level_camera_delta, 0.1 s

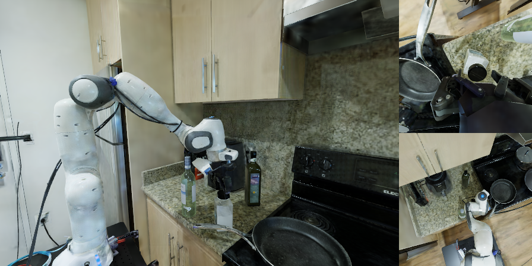R 97 387 740, 12 99 2, -34 2 94, 88. Camera 550, 0 14 99, 100 2 0

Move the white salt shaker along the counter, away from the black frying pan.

R504512504502499500499
